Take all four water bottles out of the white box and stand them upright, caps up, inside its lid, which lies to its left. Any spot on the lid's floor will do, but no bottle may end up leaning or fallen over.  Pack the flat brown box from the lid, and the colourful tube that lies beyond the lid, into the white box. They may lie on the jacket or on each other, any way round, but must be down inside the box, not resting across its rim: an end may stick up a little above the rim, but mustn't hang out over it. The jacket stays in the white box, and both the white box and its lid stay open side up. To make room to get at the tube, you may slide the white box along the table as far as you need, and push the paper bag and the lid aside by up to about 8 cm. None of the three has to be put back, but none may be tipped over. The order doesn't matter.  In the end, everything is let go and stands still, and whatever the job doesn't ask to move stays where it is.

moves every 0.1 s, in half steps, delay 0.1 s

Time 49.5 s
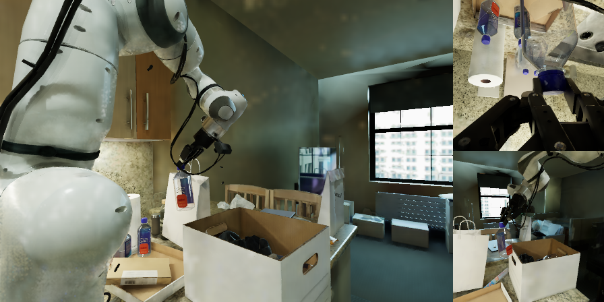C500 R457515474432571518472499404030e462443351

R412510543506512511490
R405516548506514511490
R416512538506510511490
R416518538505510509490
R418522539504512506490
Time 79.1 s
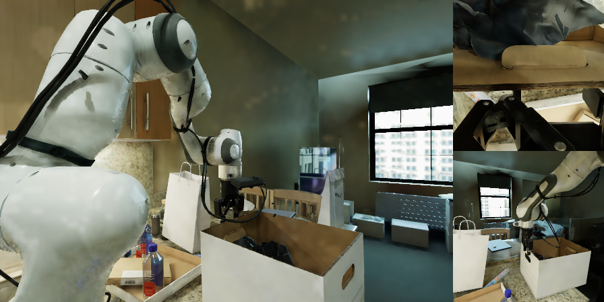C500 R506571463499600499431499427067e464450365

R457506564508484497500
R465514581511476496500
R476524595513468495500
R487528589512472497500
R495540597512466497493
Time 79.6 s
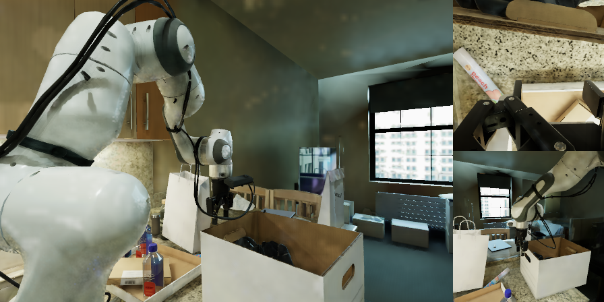C500 R497570471499600504443503418067e463451367

R500546604514462498493
R502552614519456498490
R502556620520452500495
R504546597515466500500
R503544594514468502495
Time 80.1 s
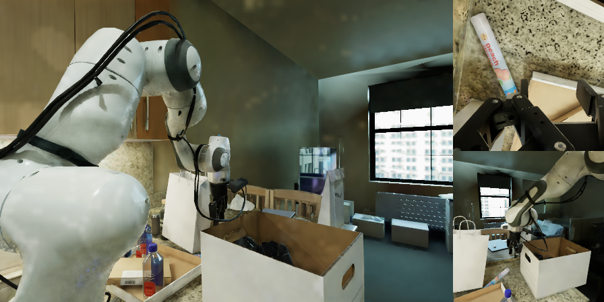C500 R496576483499599511467510406055e465457374

R503538589514470502495
R499536588514472502500
R499532572513480501500
R499530568512484503495
R499530564510484502495e529546533
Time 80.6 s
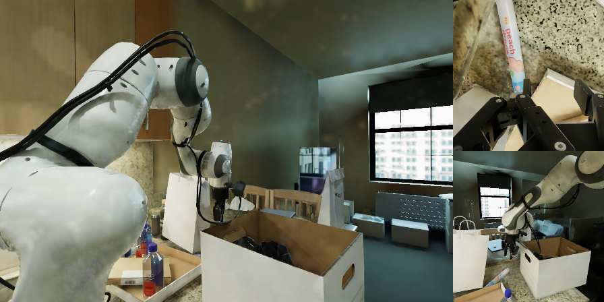C500 R496580493497599516484515402050e468463380

R500528562510486502500
R502526558510488502500
R506526554509488500500
R505526551509488500500
R505526551509490500500
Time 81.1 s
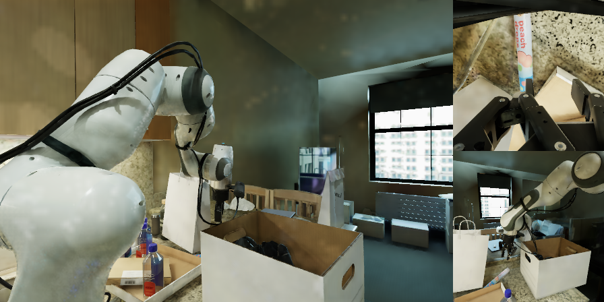C500 R495582498494598518493518402045e471466382

R504526548507490499500
R504524544507494499500
R505522537504496500500
R505520533
R506518529
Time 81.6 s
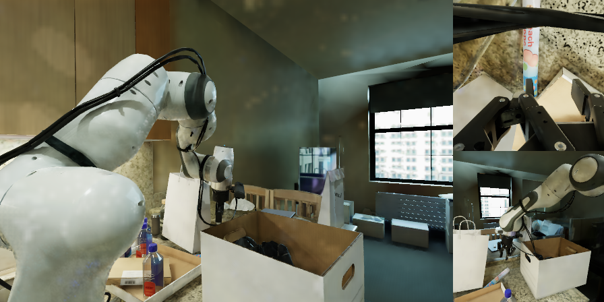C500 R495583500493598520498519402045e472468384

R505518527
R505518527
R504516524
R502514519
R501508512
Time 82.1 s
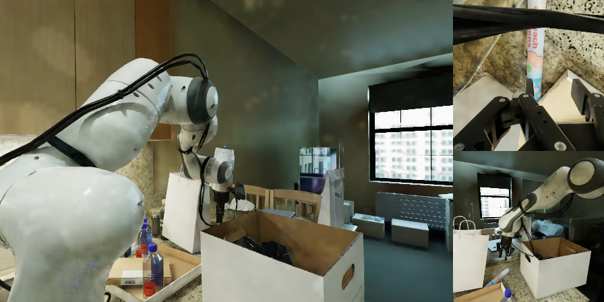C500 R495585503492598520498520402045e473471385

R502502505
R500496500
R499494497
R497494497
R498496495
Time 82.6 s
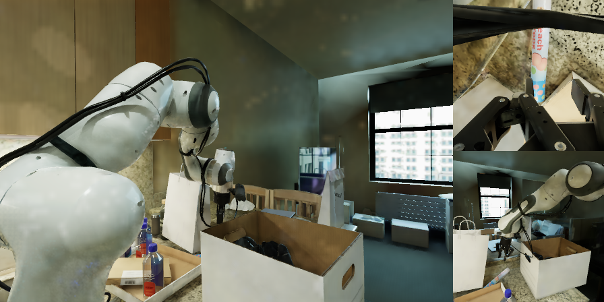C500 R496586505492597521498521402045e474472386

R498496495
R499496493
R499496493
R499496493
R499496493
R499498493
R499498493
R499500493
R500500496
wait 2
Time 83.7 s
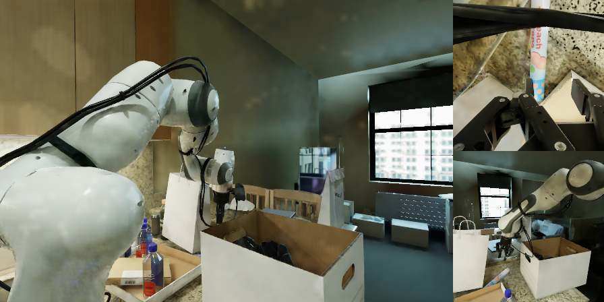C500 R495585504492597521498521402045e474472386

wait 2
R498530508
R498558514503500499500
R494586522
R494584523
R493594530
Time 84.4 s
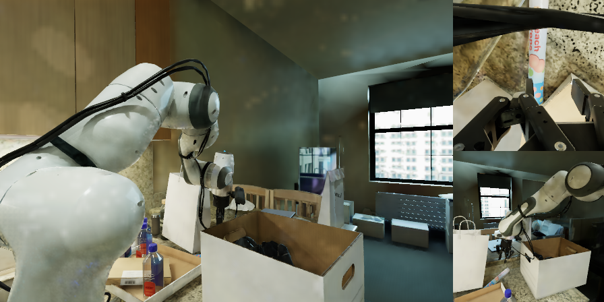C500 R495591504493597521498521402045e474474387

R494596537
R495600544
R498586543
R499590544503502499500
R501588545
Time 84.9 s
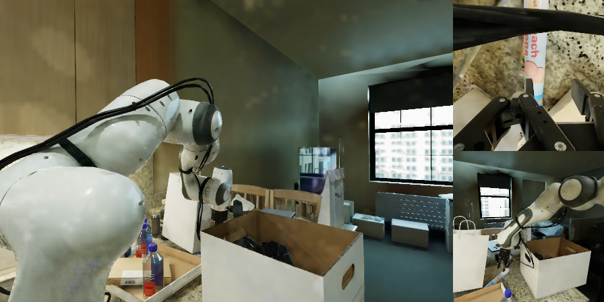C500 R493606505492597521498521402045e475483392

R502582543
R503576541
R504568539
R506558536
R505550533
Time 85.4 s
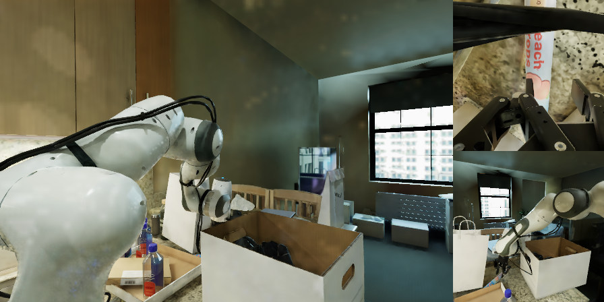C500 R492616508492597522497522402045e475492396

R504542530
R504538529
R503536526
R504532524
R503534521
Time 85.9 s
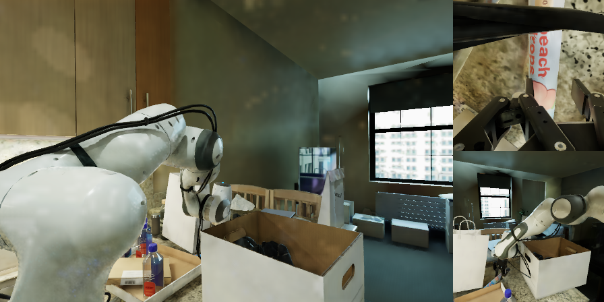C500 R492621510492597522497522402045e475497398

R503534521
R504532520
R504528520
R503524517
R503522517
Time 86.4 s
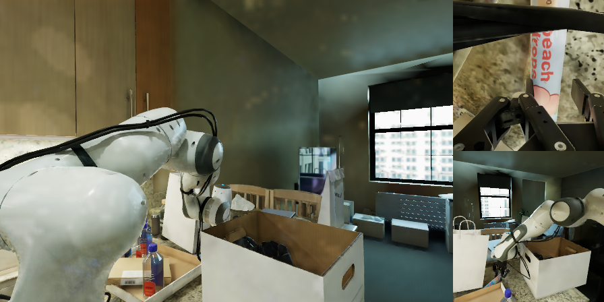C500 R492624511492597522497522403045e475500399

R504520515
R504518515
R502516514
R503510512
R502504510
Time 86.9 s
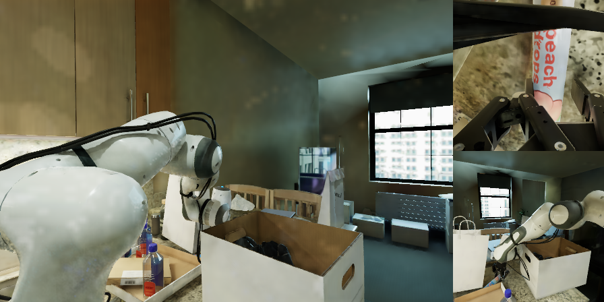C500 R492626512493597522497522403045e475503399

hold
hold
R501502494
R500502491
R500502491
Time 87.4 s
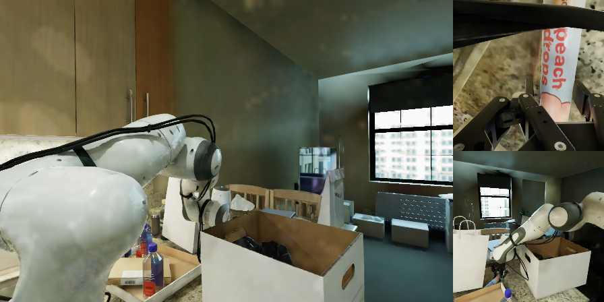C500 R492626514493597523497523403045e474504400

R500502491497500501460
R500502491497500501460
R499502493497500501460
R498502495498500499467
R498502495498500499474
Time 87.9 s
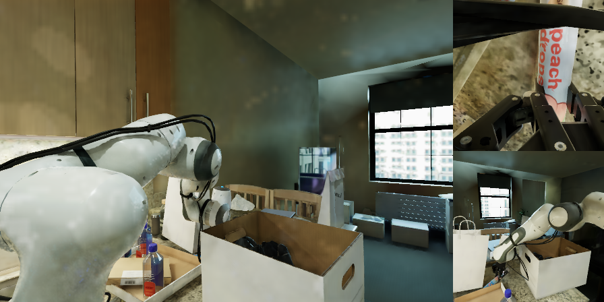C500 R492626514493597523497523403026e474504400

R498502495500500500473
R498502495500500500473
R498502495
R498502495
R498502495
R498502495
R501498487500512500490
R507494481500524500490
R510490474500536500490
R511488467500540500490
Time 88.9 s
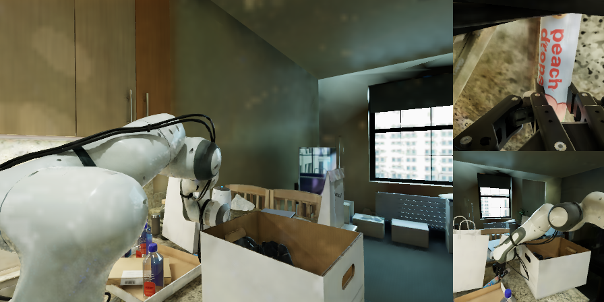C500 R493626513495597523491522403026e474504400

R508484464500544500490
R508480464502544501490
R507476461502544501490
R509472462503544499490
R497444459503522499490
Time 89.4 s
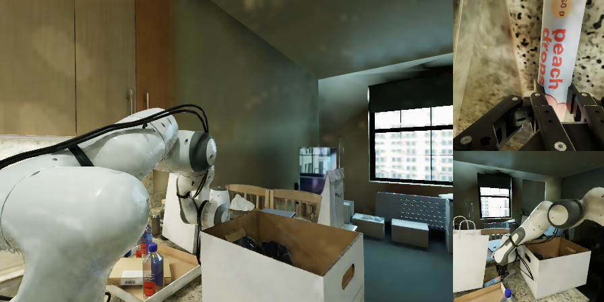C500 R496626509501598522467521408026e471499400

R484416457504500500490
R476388458505480503490
R470370455505468503490
R467350456505462503490
R467336456504460502490
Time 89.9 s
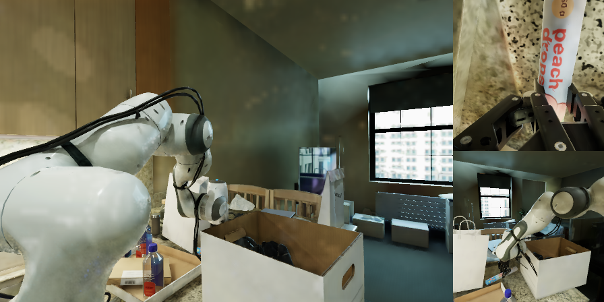C500 R495616505501597522468522408026e469488396

R470322460501464503490
R475362464499472502490
R479358468500476500490
R480354471500476500490
R481340476502474501490e501414426
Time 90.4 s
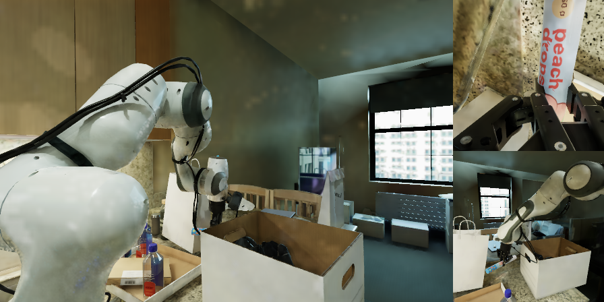C500 R492592502497597523482522404026e469472387

R482322476502472501490e499414420
R487362476502478501490
R489362477503478499490
R495364467501480498490
R503352455500480500490
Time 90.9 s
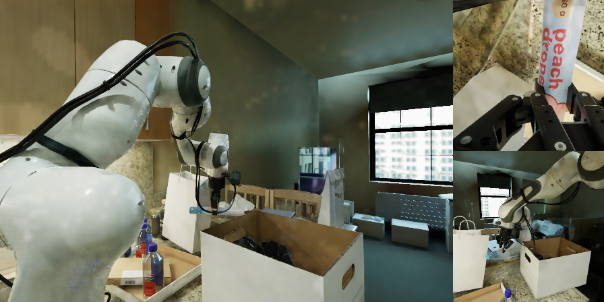C500 R491567501494597522492522403026e469461378

R522374438497488501490
R535400426499494502490
R541432417499498502490
R525460432
R525474428500500504490
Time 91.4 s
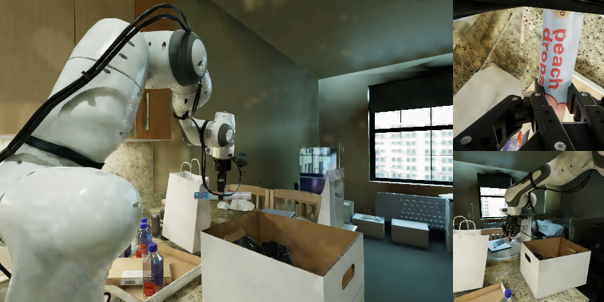C500 R499550491495598519493519402026e468453368

R526480424500504504490
R535482415498506504490
R527478427
R528476425500504504490
R529476423500506504490
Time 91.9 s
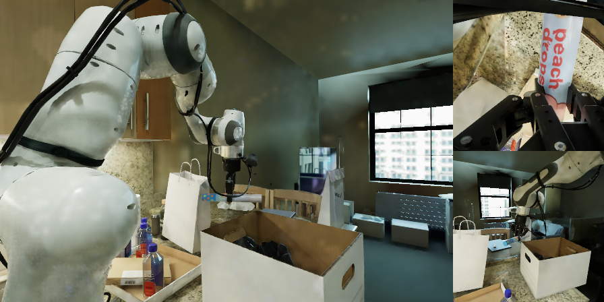C500 R508550480495599516487515402026e469450363

R535478415500506504490
R527478429
R527478427501504503490
R528476425501506503490
R534478417501508503490
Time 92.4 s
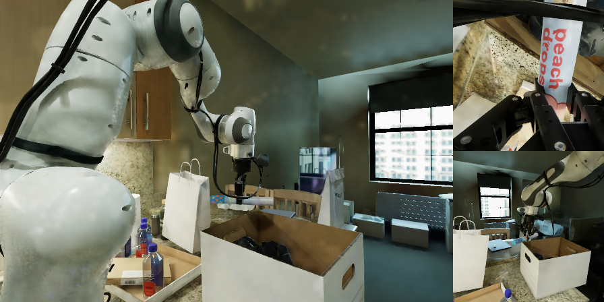C500 R517550468496599513480512403026e469447357

R526478430503504503490
R527478429503504503490
R529478428503506503490
R534478421501508503490
R524478434
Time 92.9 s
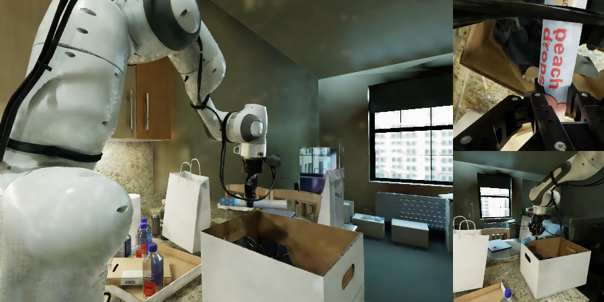C500 R527551455496599511471509405026e468445353

R527478433501504503490
R528478429501504503490
R535480424501506503490
R528480436
R529488434503504503490
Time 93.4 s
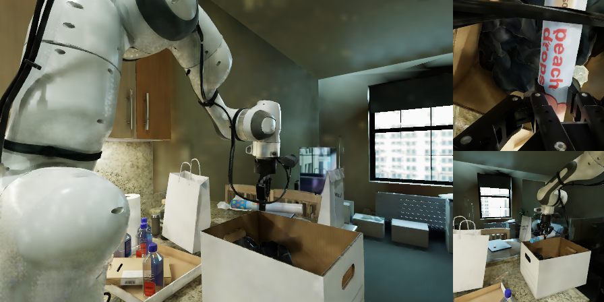C500 R536550443496600508464506407026e469443349

R529496434501504503490
R534504427501506503490
R524502443
R519520454504500502490
R514540465504500500490
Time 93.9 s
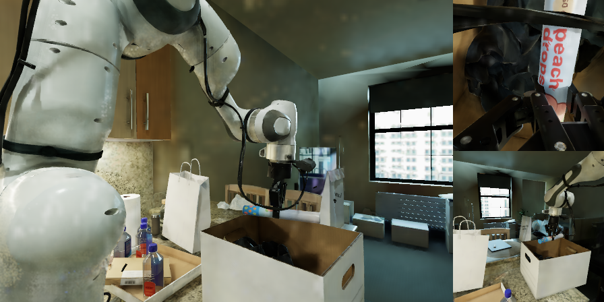C500 R545553431495600506457503410026e470443347

R514560469
R513552482505498498490
R512562492507496499490
R509568504508496497490
R507580510510494498490
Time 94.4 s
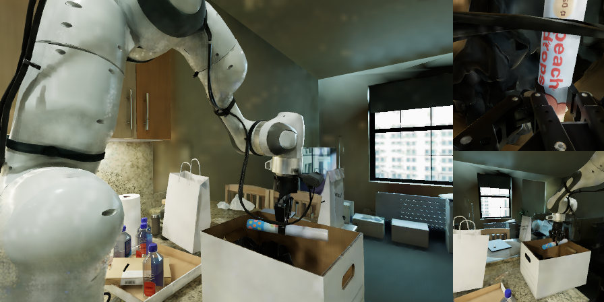C500 R547564424494600503454500411026e473445348

R504566511510494498490
R504570511510494498490
R503572512510496498490
R503580512511496496490
R503564512510494498490
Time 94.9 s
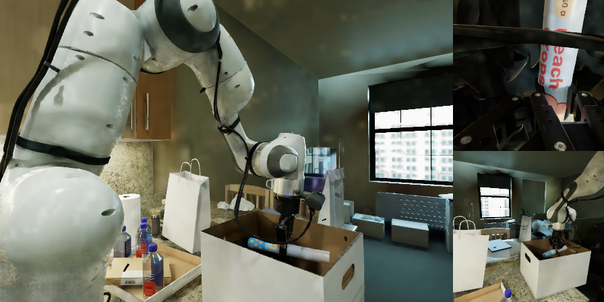C500 R547580423494600503454500411026e478448354

R502562514508494497490
R504552515510494498490
R503546517511494496490
R503540517511494496490
R503532517510496498490
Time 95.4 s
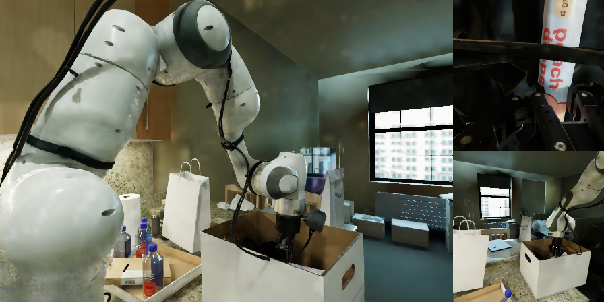C500 R548593423494600503455500411026e483453359

R501522516510496498490
R503514517510496498490
R507510519510494498490
R508508517510494498490
R508512515510496498490
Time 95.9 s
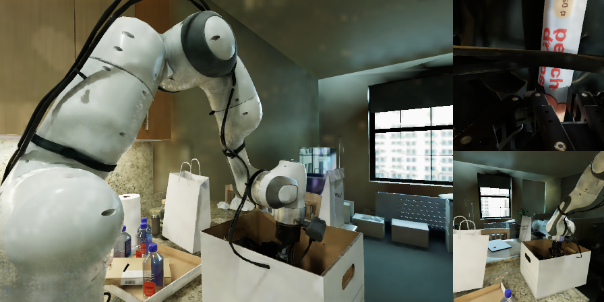C500 R548598423494600503455500411026e485456361

R507516514510496498490
R506516511507496499490
R502512510507496499490e517506492
R501510507507496499490e515504492
R500508504507496499490
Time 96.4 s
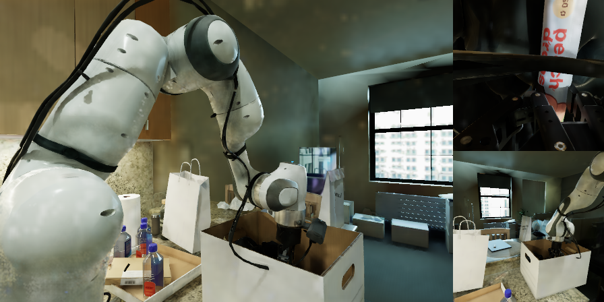C500 R549600424495600505455502411026e487457362

R501506503504496500490
R499504502504494500490
R499504502503494499490
hold
hold
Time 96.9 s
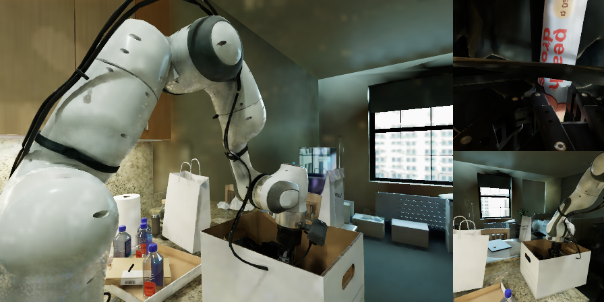C500 R549600425495600507456504410026e488457361

hold
R497498497
R497498497
R497498497
R499498497
R499496497
R499496497
R499496497
R499496497
R499496497
R499496497
R499496497
R499496497
R498496499
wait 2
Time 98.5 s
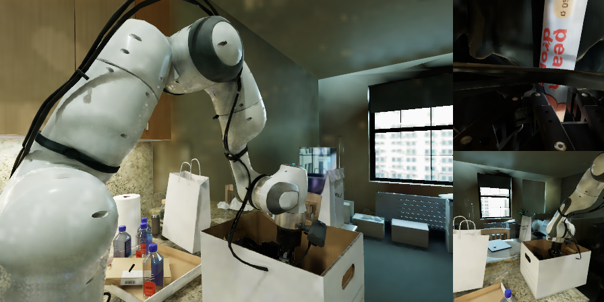C500 R549601425495600507457504410026e488457361

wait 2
R502498501500502500529
R502498501500502500529
R502498501500502500529
R503498503500502500521
R505496504501502498512
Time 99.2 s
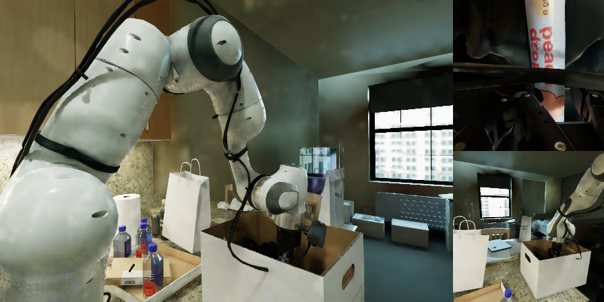C500 R548601424495600507457504410047e488457360

R503496503
R503498503
R503500503
hold
hold
